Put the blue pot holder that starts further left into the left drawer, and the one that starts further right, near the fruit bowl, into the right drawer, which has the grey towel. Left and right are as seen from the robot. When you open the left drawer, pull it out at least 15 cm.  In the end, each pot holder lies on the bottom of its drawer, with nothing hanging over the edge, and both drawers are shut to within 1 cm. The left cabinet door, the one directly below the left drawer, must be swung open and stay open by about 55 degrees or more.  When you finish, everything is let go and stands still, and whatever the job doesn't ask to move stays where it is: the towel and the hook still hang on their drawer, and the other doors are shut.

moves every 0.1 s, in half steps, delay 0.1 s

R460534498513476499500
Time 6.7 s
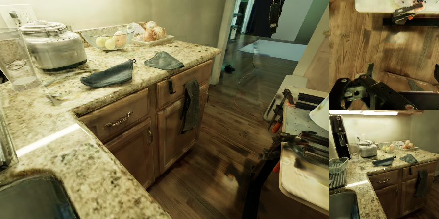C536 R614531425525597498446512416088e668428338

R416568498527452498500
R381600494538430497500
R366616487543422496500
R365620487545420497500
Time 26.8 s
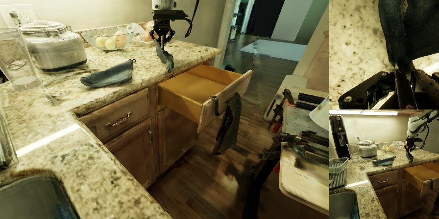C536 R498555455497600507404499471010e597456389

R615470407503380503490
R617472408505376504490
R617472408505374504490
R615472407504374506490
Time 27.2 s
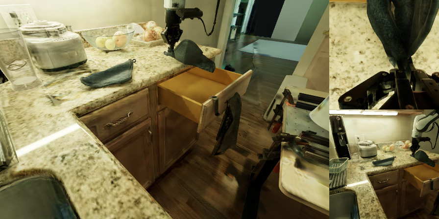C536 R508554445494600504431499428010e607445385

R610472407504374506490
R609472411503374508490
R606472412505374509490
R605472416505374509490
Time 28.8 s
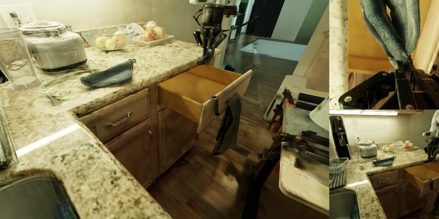C536 R542550410494599491580499440010e632427359

R501498503
hold
R497506501
R495504502
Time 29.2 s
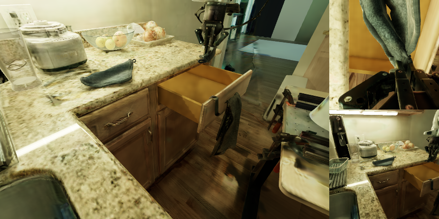C536 R543549411494599492580500440010e634426357

R495504502
R493504501
R493504501
R493504501
R493504501
R494502500
R496502500
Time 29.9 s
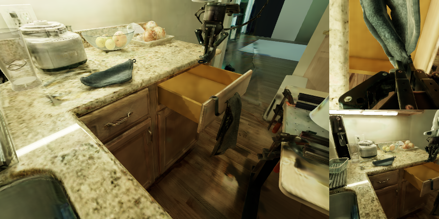C536 R543550411494599492580500439010e634426357

R496500500
R496498500
R496498500
R496496500
hold
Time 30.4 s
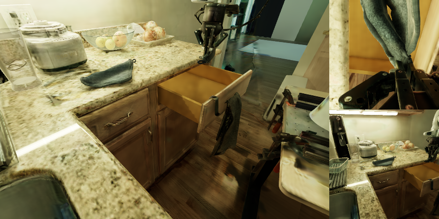C536 R543550411493599492580500440010e633426358

hold
hold
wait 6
R500540494500502500491
R496580488498506499491
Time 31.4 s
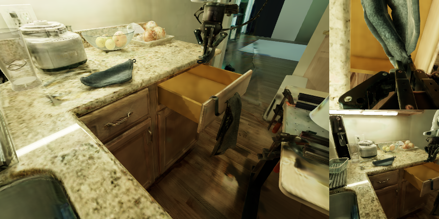C536 R542550411493599492580500440010e633427359

R494618482499510502491
R493644480499512502491
R496652479499512502491
R496648479499512502491
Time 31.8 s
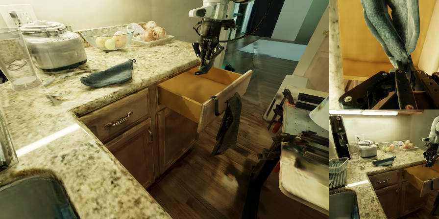C536 R541564409492599490577500437010e627429365

R493642480501512503491
R493638482501512503491
R489616491501510503491
R487596499501506503491
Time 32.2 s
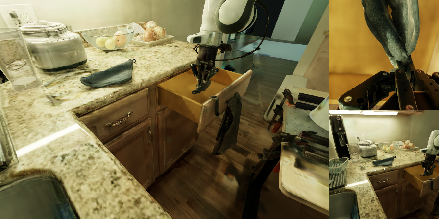C536 R541585405492599489574499432010e617436377

R483574510
R477562519
R474556521
R474556521
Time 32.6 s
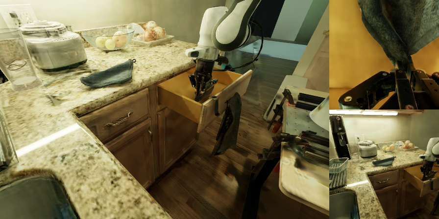C536 R540597406492599489573498431010e610442384

R480542516503502503540
R487530510503502503540
R493516506504502502540
R498512506502502501539
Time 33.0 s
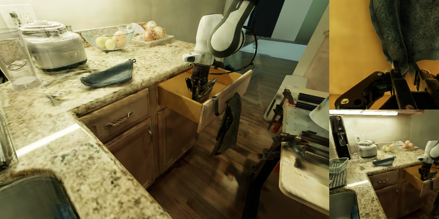C536 R537602408491599489572499431025e606447387

R500510504502500501529
R498506504502500501520
R497504503503500503510
R497500501
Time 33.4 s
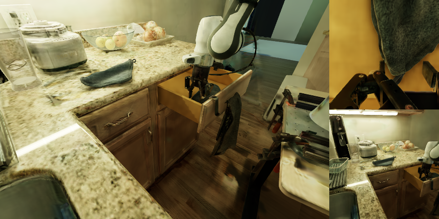C536 R537603408491599490572499431059e606448388

R499498497
R503498497
R504498495
R504498495
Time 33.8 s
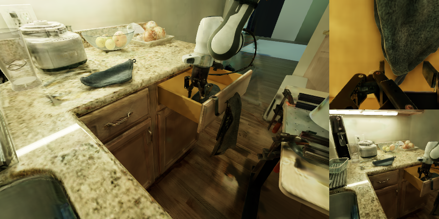C536 R536603409490599491572501431059e605448388

R504498495
R504498495
R506462496504500495500
R507428494508500492500
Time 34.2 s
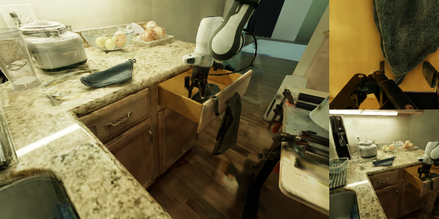C536 R536603408490599491572501431059e606447388

R509394493512500488500
R517370490513500484500
R530360486520502483500
R542360483527504483500
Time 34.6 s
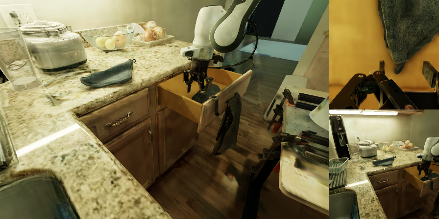C536 R535593408493600496572502431059e609442381

R567372470543508485500
R564406471537508489500
R577414461544512493500
R568434472535510495500
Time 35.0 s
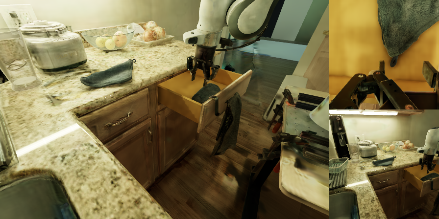C536 R538578405497599512572510431059e617433369

R578426470547512496500
R565436480538510497500
R577420472555514499500
R560434482541512500500
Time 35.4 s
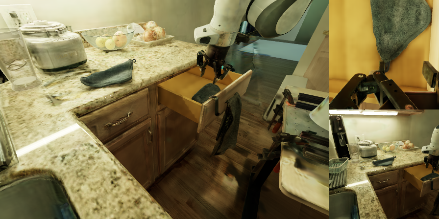C536 R547571399499594533569524432059e628428359

R543446490530508500500
R527460503517506501500
R518472514510506498500
R514478514508504497500
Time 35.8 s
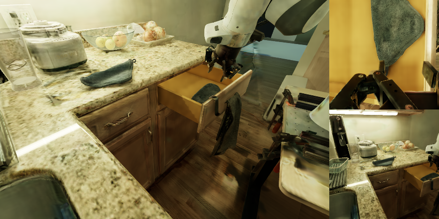C536 R552566396499590544567533434059e635426353

R512482514506504496500
R507484509505502498500
R504488506
R502492501
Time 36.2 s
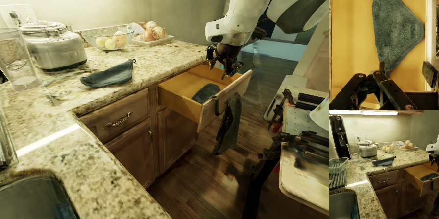C536 R553564398501588547567534434059e636426353

hold
hold
R500502496
R501504498
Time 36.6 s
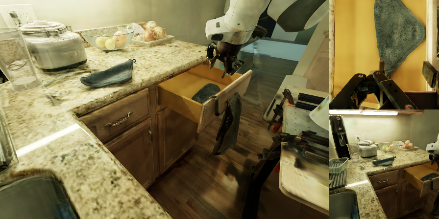C536 R553563398501588548567535434059e637426352

hold
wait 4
R536510465511502509460
R572518431523502518460
R589542412534502527460
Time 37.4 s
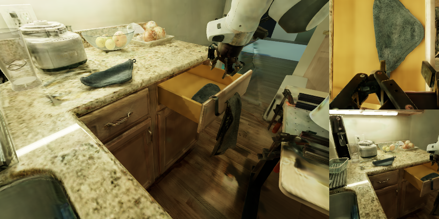C536 R555564396501587550566537434051e638426351

R592558411538502533460
R564592440540502539464
R535622467539502540475
R506656481537500541485e249582588
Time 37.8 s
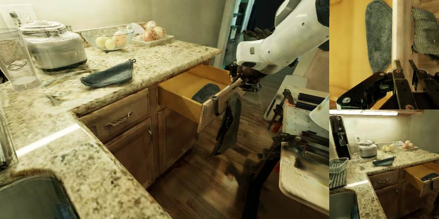C536 R568572385489574566559558444010e637426347

R486692477532500542495e186638603
R468680478519500532500e213644594
R458660482508500523500e264640577
R454624496500502511500
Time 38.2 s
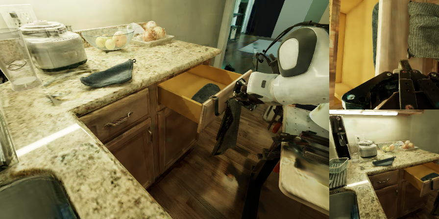C536 R569587386475557578547578458000e612434355

R454584516498504504500
R447548534
R440528544
R425520564
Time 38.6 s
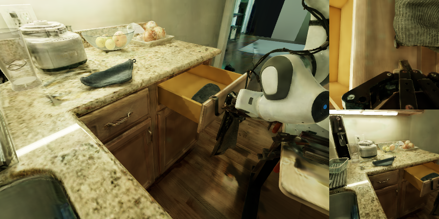C536 R563598388474555579543580458000e596445362

R404518583
R385518604
R374518614495500496500
R368518618495500496500
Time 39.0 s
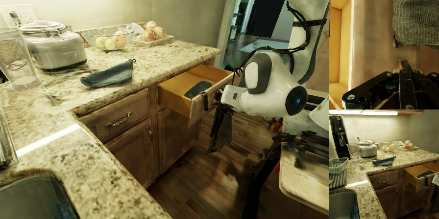C536 R553598397474555580542581458000e595447366

R367518620495498496500
R371520617495498496500
R373524616495496496500
R391526600495496496500
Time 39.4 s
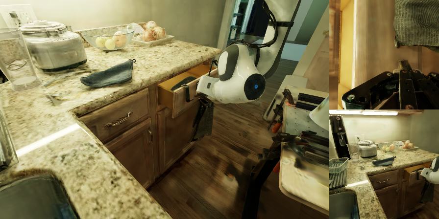C536 R538597412475555580541581458000e594449372

R409528583495496496500
R427530565495496496500
R442532551493496495500
R450532542493496495500
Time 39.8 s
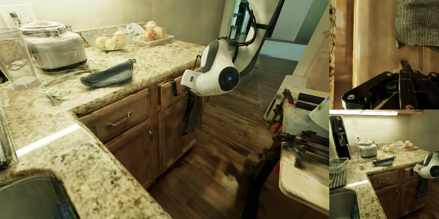C536 R524596425475554580541581458000e592454377

R454532537493496495500
R465532527493496495500
R474532520493496495500
R479530515493496495500
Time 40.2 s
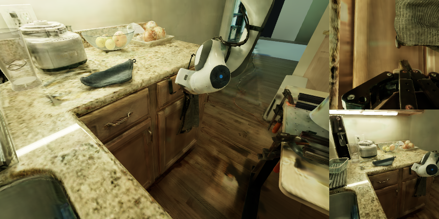C536 R521597429475554580541581458000e591456379

R480528516493496495500
R480526516495496496500
R482522516495496496500
R482514516
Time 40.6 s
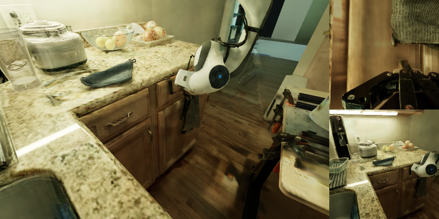C536 R520599429475556579543579457000e590457380

R482508516
R482502516
R482502516
R484500517
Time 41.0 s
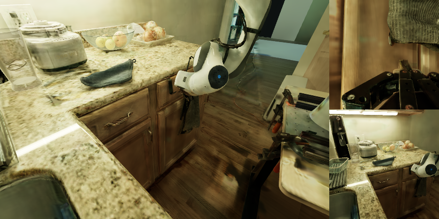C536 R520600428476557578544578456000e590458381

R484500517
R484498517
R484498517
R484498517
R484498517
R484498517
R502492486
R519486454
R530478424501498503500
R544472395
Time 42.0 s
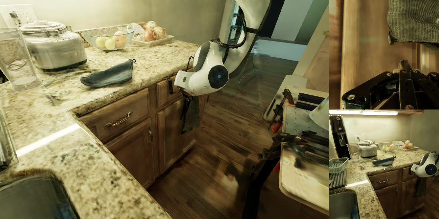C536 R520600427475558578544578456000e590458380

R531468374503494508540
R515464365504492512540
R481464364503486519537
R454466366502482520527
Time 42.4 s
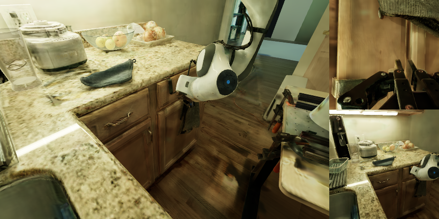C536 R516599412469558575544579458018e589456375

R435470371501478522518
R421474374501476524508
R413478377501476524500
R409488375500476526500
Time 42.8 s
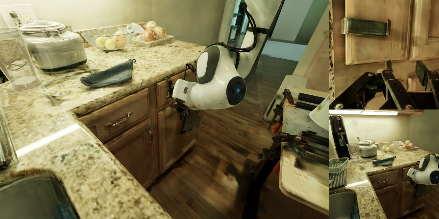C536 R503595393454554570541583463040e587456369

R406496374500476526500
R404502371498476525500
R404506373499476523500
R403506375497476523500
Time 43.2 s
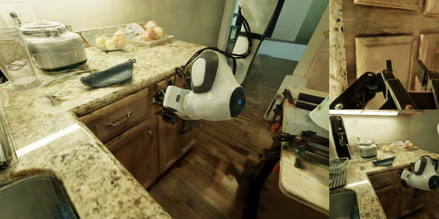C536 R487592376438548562536587468040e583460364

R409512397498482521500
R413518418498486516500
R421526452497494512500
R427534474497498507500
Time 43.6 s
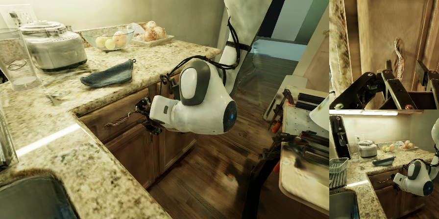C536 R471591362428543555532590471040e578467361

R442538493
R456540501
R468542504
R474542506
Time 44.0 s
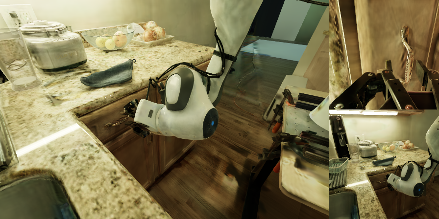C536 R461594364427540555528591471040e574475361

R486534498
R500500500500500500500
R500500500
hold
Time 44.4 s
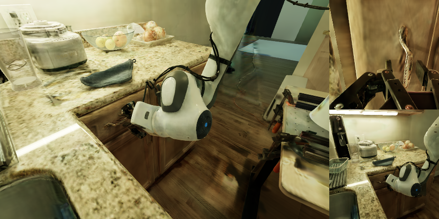C536 R459596365427540555528591470040e573478362

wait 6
R501504498499498497500
R502512494
R502512494499498497460
R502510496499498497460
R502510494499498497463
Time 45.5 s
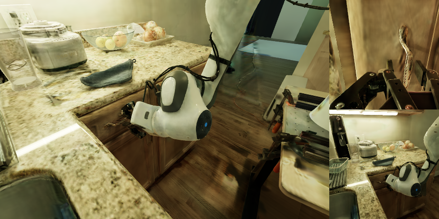C536 R458596365427540555528591470032e573478362

R505512493499498497473
R503504497501498498483
R501498498500498500491
R501498498500498500490
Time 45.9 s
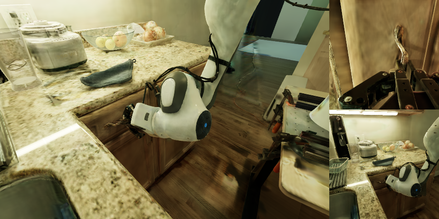C536 R459598364427542554529591470010e573478362

R501498498500498500490
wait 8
R519498482
R537496463
R571496428
R607496395
R642496362
R665496339
R676496329
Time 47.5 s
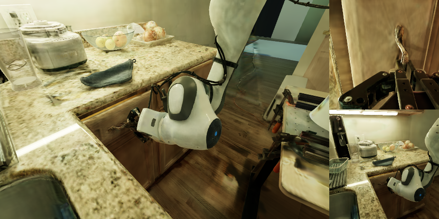C536 R465598358427540556528591471010e574476359

R679496326494496498491
R676496329494494498490
R672496333494494498491
R668496336494494498490
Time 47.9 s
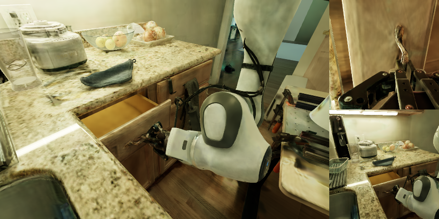C536 R485598339428540557529591472010e576471351

R665496339494494500490
R636496366496494500490
R610496392496492500490
R585496416496492500490
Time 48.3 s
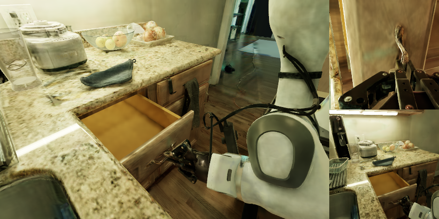C536 R503598322428541557529591471010e577469342

R570496432496492500490
R555496447496494500491
R545496456496494500490e516482472
R540496461496494500530e515482474
